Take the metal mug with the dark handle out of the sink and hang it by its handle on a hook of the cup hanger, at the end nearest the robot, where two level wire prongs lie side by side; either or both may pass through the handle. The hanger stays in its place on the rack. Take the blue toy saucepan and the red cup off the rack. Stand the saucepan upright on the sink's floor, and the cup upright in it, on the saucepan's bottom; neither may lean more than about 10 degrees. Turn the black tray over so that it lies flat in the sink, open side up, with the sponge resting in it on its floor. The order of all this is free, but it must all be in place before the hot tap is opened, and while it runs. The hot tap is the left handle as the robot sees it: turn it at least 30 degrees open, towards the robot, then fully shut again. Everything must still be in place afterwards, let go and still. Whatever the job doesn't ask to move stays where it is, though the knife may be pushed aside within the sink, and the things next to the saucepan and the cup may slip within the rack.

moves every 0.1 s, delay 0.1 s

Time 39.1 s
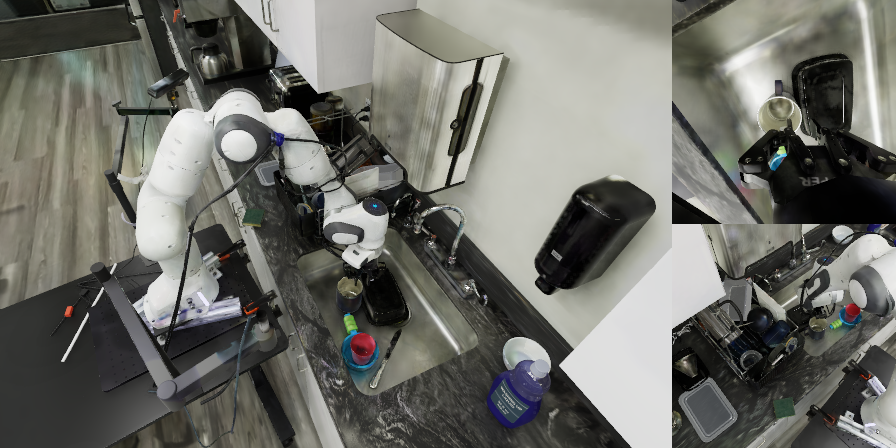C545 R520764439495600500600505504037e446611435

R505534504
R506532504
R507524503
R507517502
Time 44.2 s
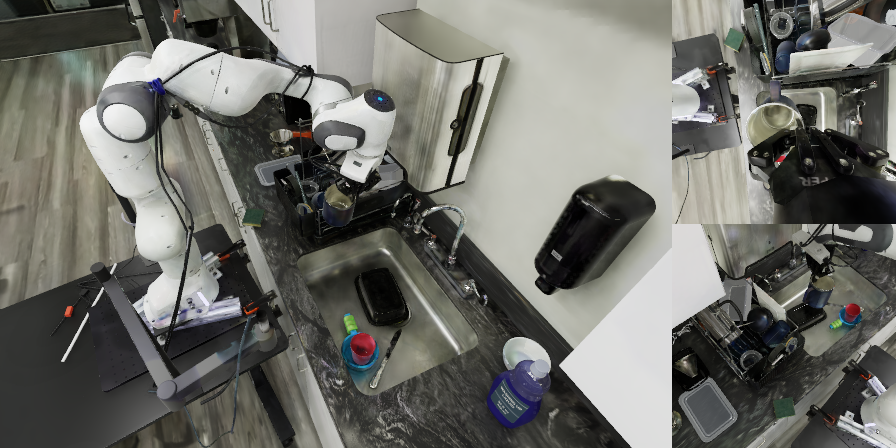C545 R509680457488597522593504536006e402586422

R446442559510494503495
R447451557510496503495
R449459555509498504495
R452476553507500504495
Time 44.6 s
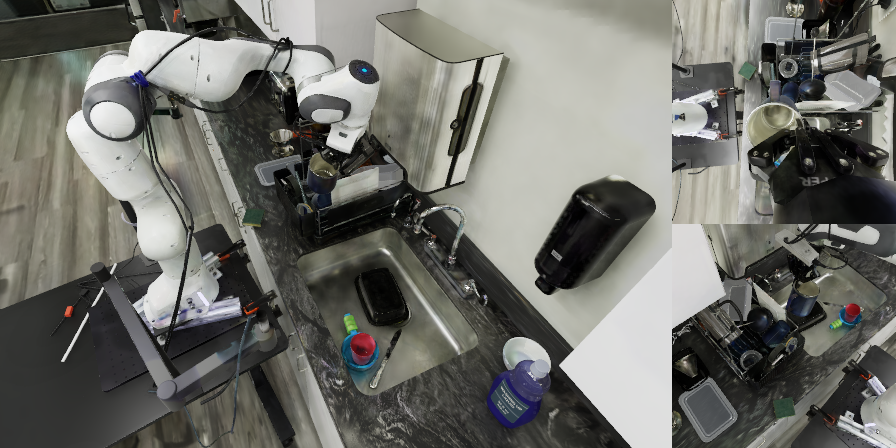C545 R497668478484593532589500545006e395585421

R454491552506502505495
R455503550505503504495
R458511550505504504495
R460512547504504503495
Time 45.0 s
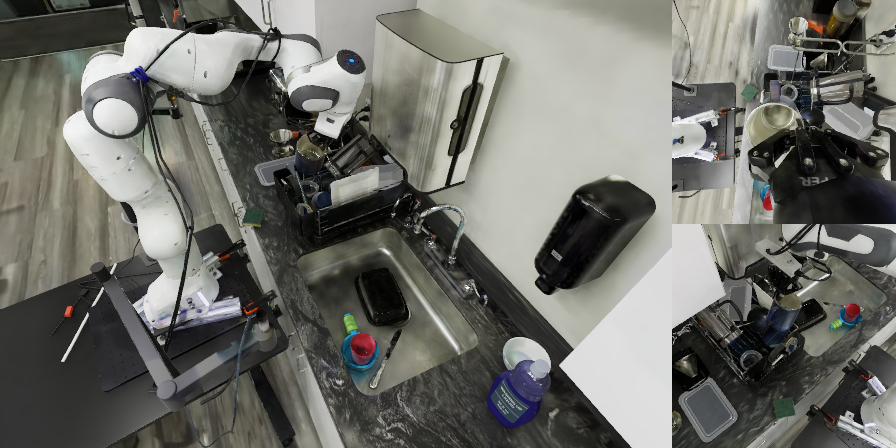C545 R487667497479590539588500548006e393585422

R462512544504504503495
R469508536503504503495
R474505529502504503495
R483500515501504503495
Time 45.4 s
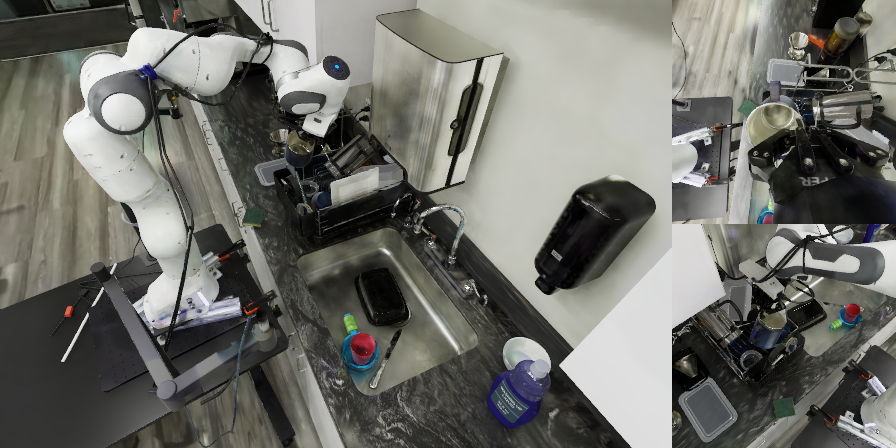C545 R478673513478587543588499548006e393585424

R489496504500504502495
R492493497500504502495
R493491495500504502495
R493490495500504502495
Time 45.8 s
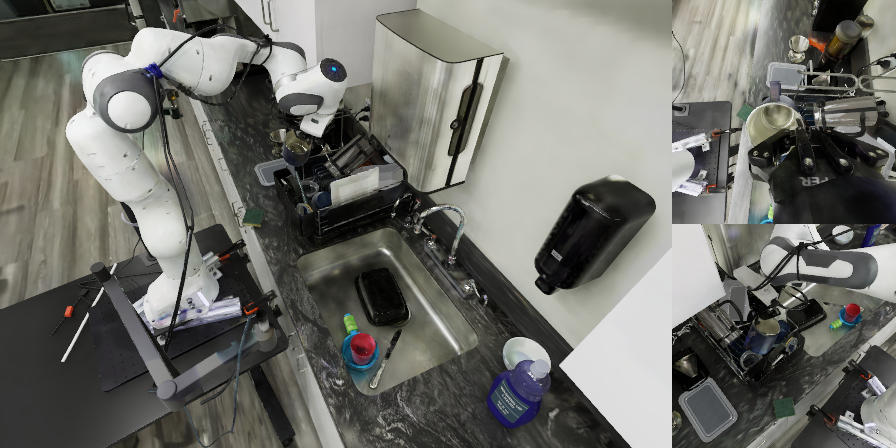C545 R476675517477587544588499547006e393585425

R493490494500504501495
R493491494500503501495
R493491494
R492493495
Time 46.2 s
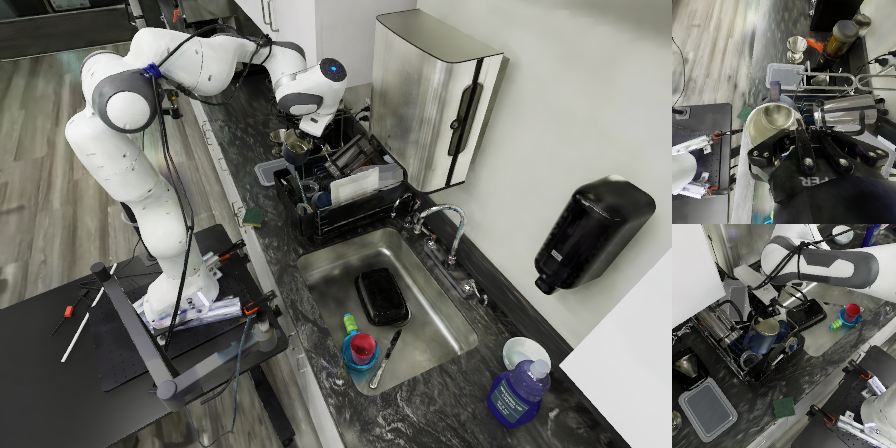C545 R477674516478587545589500545006e393585424

R492495496
R495498497
R498500499
hold
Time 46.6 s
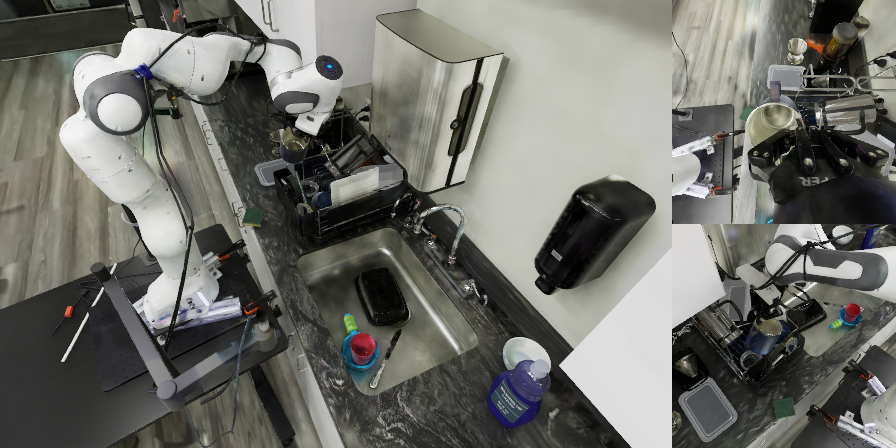C545 R474672515478586545590500544006e390585423

R502502501
R502502501
R502502501
R502502501
R502502501
R502502501
R502502501
R502502501
R502501501
R502500501
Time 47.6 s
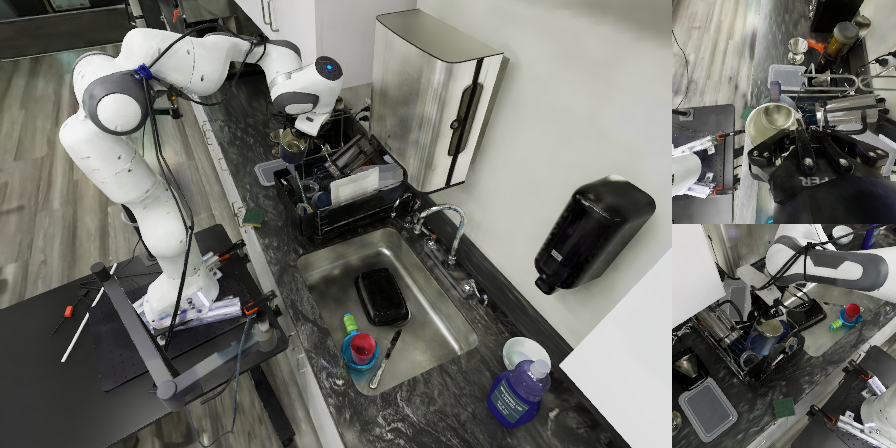C545 R474672515477586545590500544006e390585423

R502499501
R502499501
R502498501
R509499507
R515500512500499499495
R521501515
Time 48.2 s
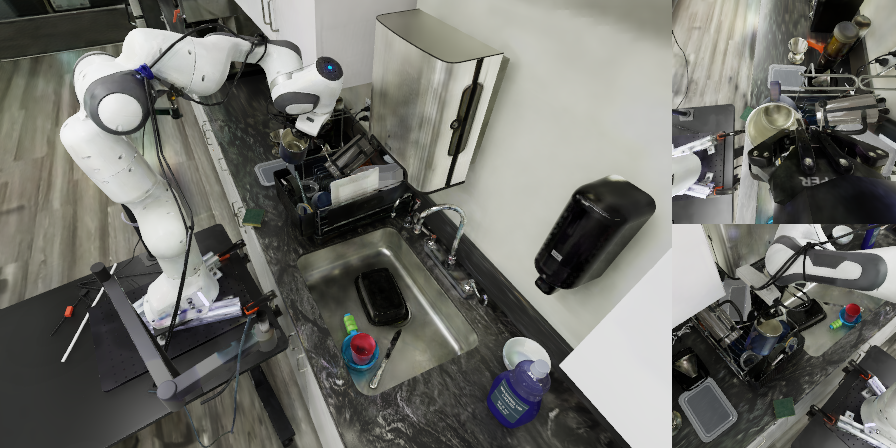C545 R475672515477586545590500544006e391585423

R524503517
R524504516
R524503515
R522503513
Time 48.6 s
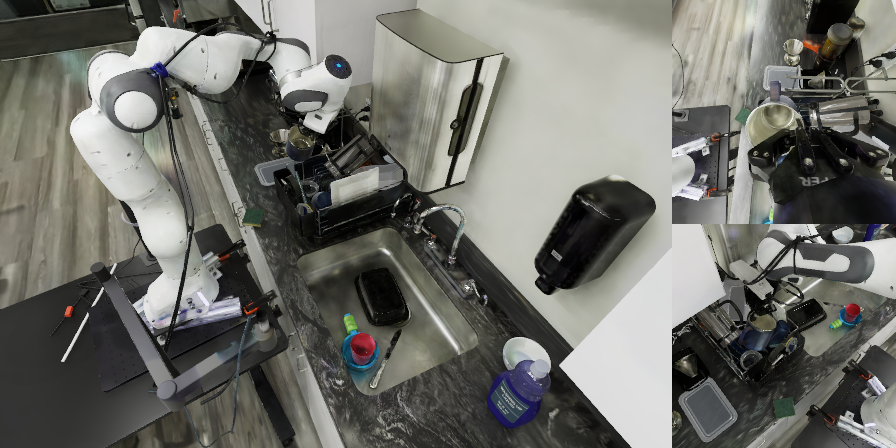C545 R480672519477586546590500544006e397586426

R520502511500499500495
R514506510504499502495
R507510508508499504495
R502513508512499506495
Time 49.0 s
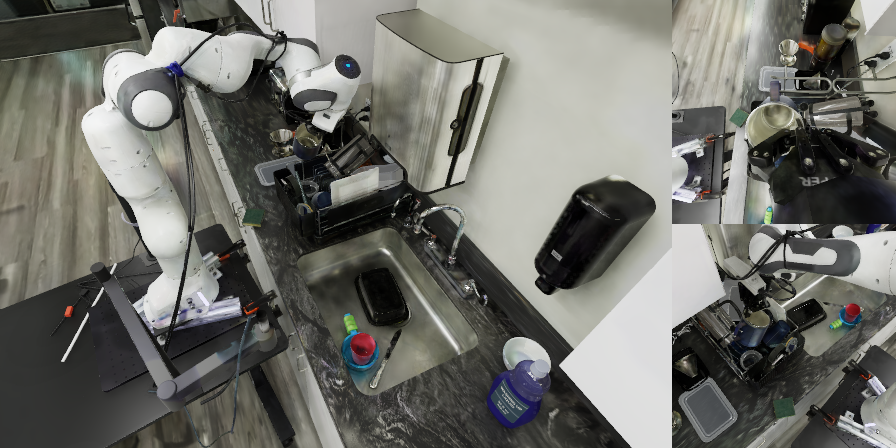C545 R485674523476585547590501544006e402587429

R499515507514499506495
R497517506514499506495
R494517505514499507495
R493516504514500507495
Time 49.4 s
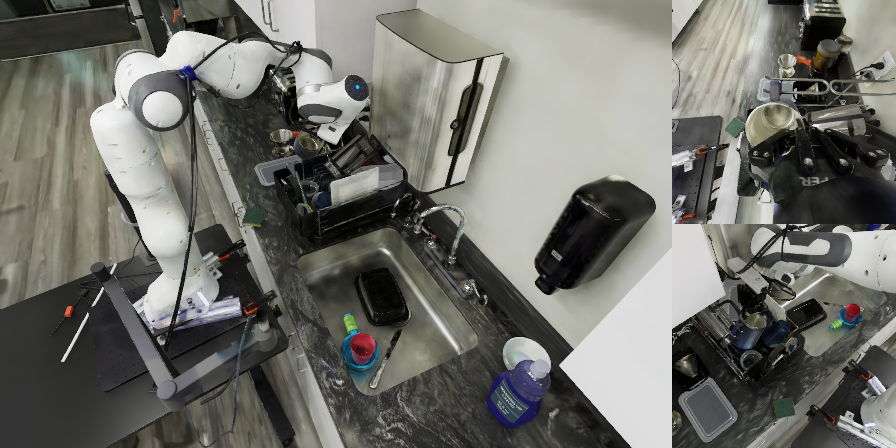C545 R486678526471576557589500545006e407588431

R493515503514500507495
R494510500510500504495
R495506497506500502495
R495501496503500501495
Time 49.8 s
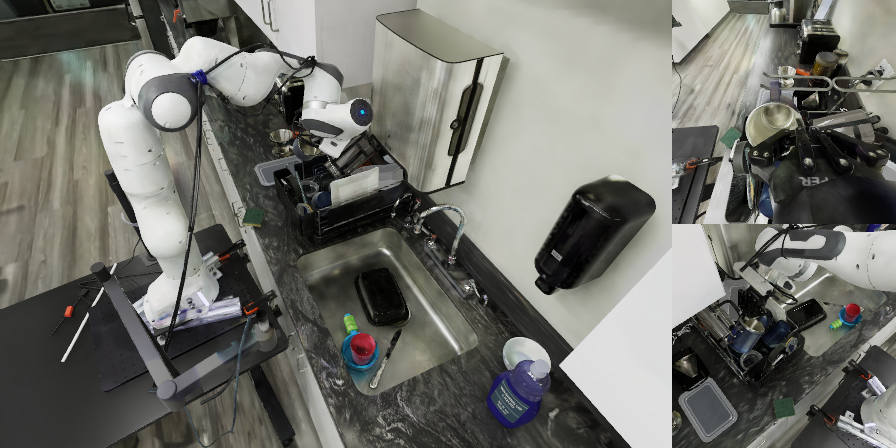C545 R485682528466567566589500545006e410589433

R495500496
R494500496
R494500496
R495500496
R495500496
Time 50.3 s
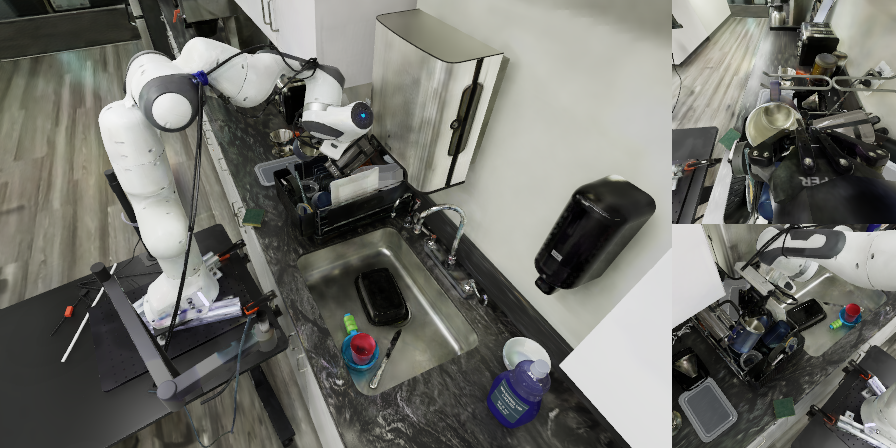C545 R485682528466566567589500545006e411589433

R496499497
R496499499
R496498499
R497499499
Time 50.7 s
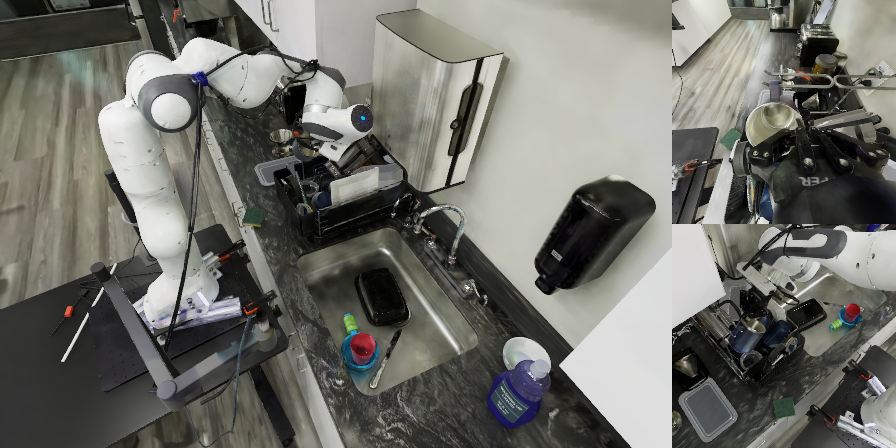C545 R485682527466565567589500545006e410589432

R498500500
R499501500
hold
hold
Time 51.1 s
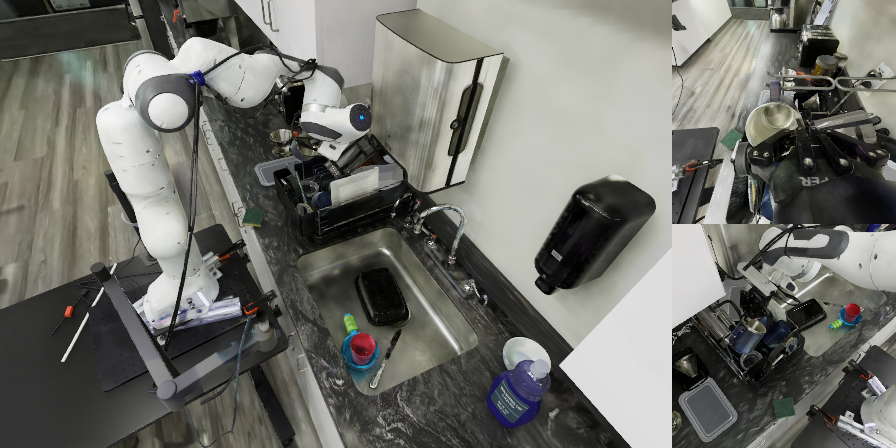C545 R484682527466565568589500545006e409588432

R500502500
R500502500
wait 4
R500502500499500500529
R500502500499500500529
R500502500499500500528
R502501499499500500515
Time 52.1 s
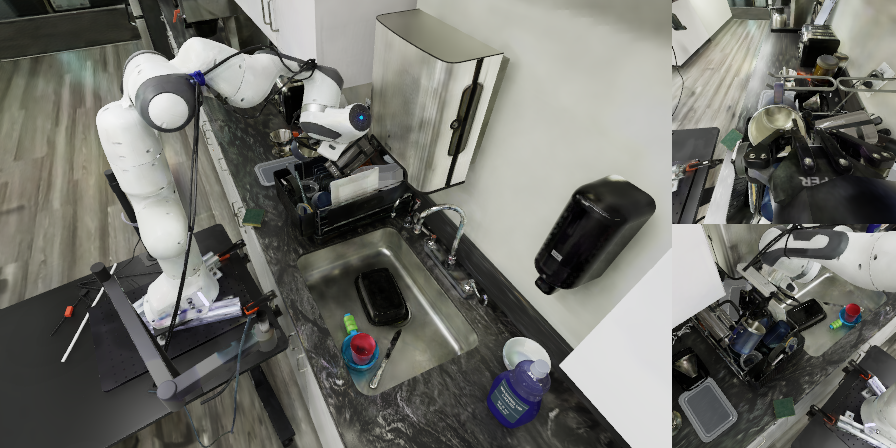C545 R483682528465565567589500546025e409588432

R504500499
R504499498
R504499498
R504499498
R503499499
R503499499
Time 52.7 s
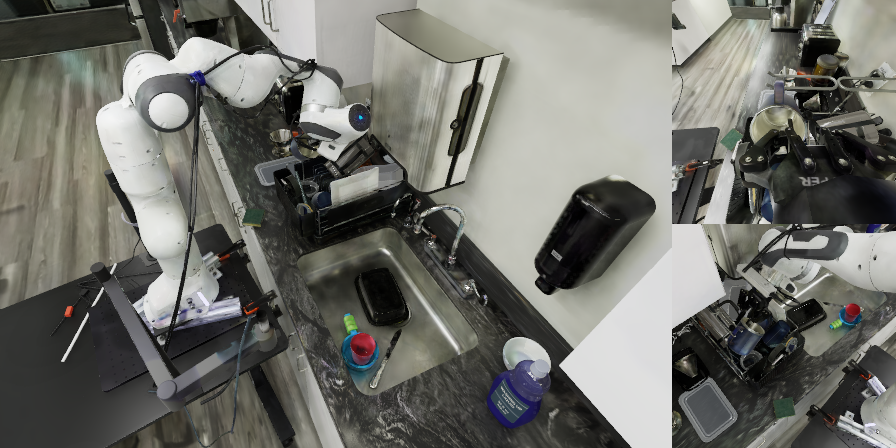C545 R483682528466566567589500545034e409588432

R502499499
hold
R505491492
R508484485
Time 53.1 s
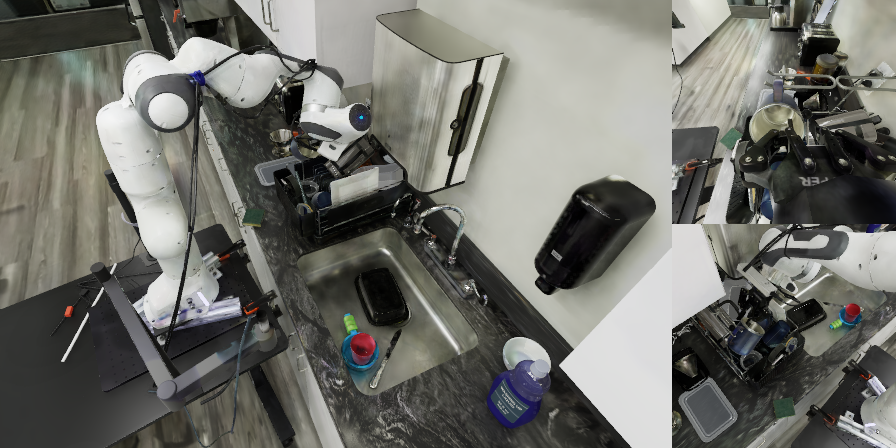C545 R484682527466566567589500545034e409588432

R511475476
R512470471
R515473460501498498500
R516478452501496496500
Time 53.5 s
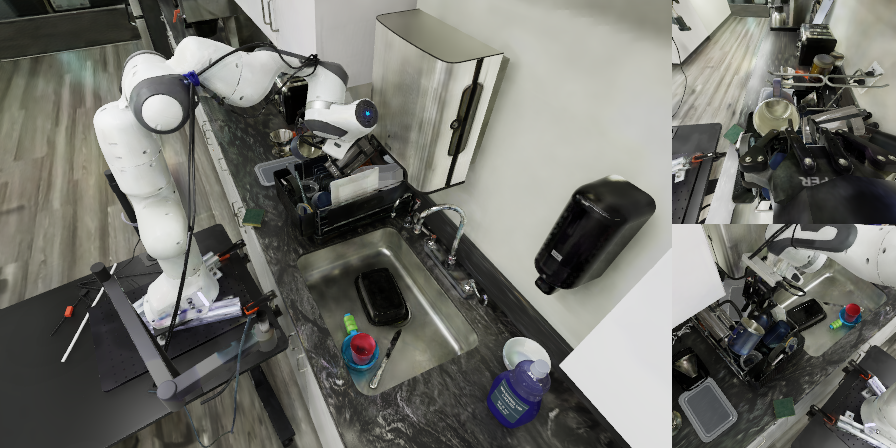C545 R488676520466567567589500545034e408588430

R520489438501492491500
R523497427501488487500
R526502421501486485500
R527504419502485484500
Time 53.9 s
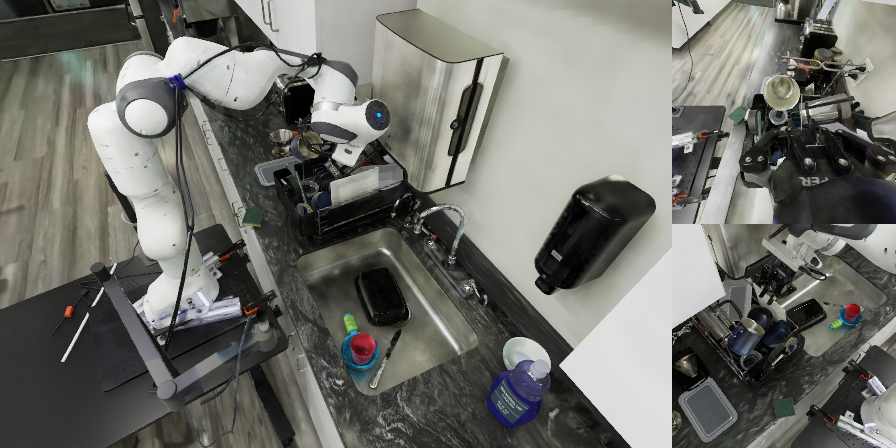C545 R496673501469571564586492550034e407587426

R527509423502484484500
R527514426502483483500
R528527435501481483500
R530539443501480484500
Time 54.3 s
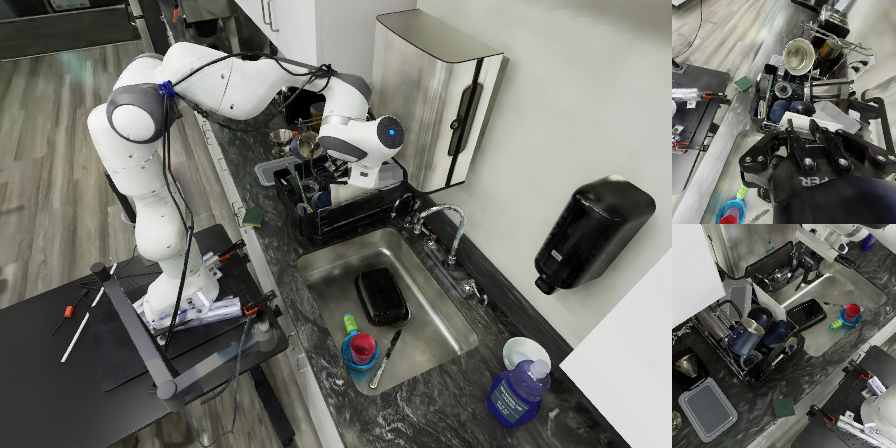C545 R504675475474576560576478561034e408588422

R531551451500478485500
R534559455500478485500
R536563457500478484500
R536563456500478484500
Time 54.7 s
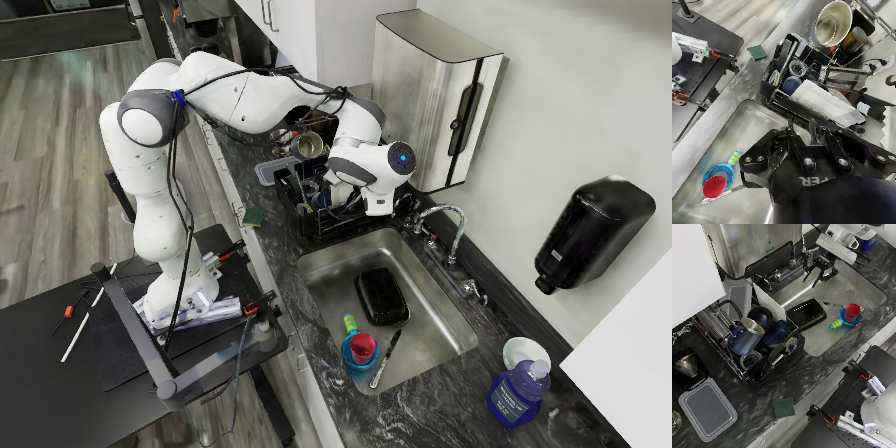C545 R511687457476581554559468574034e416590422

R536562455500479484500
R536561453499479483500
R536561453499479483500
R535562453499478483500
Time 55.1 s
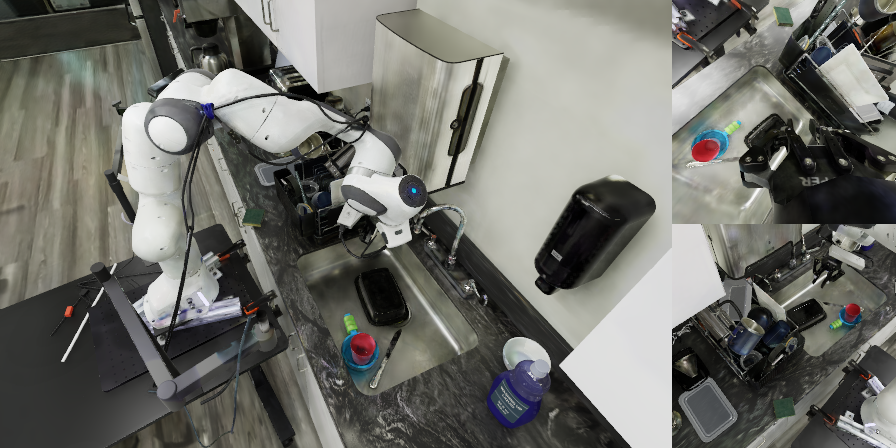C545 R521705443480585549538461584034e427595421

R534565456500479485500
R534568458500479486500
R534572464500481489500
R534575470500483490500
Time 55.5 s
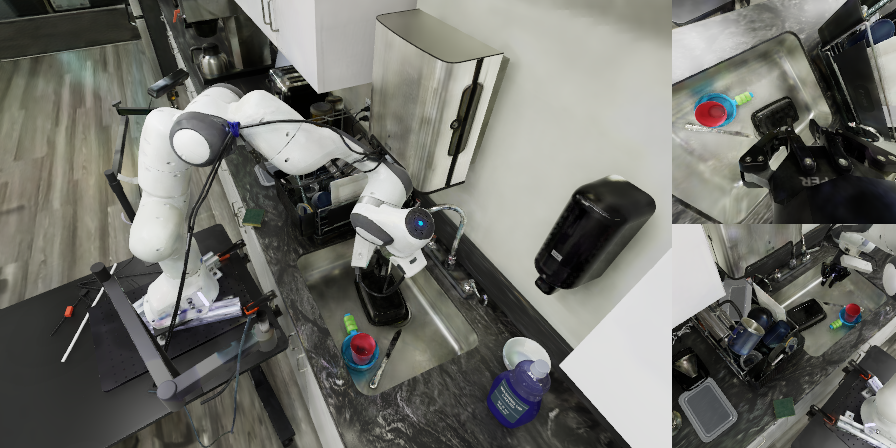C545 R529722428485589544515459590034e438602420

R534577476500484491506
R534577479501485491506
R534577480502486492508
R534576480502486492500
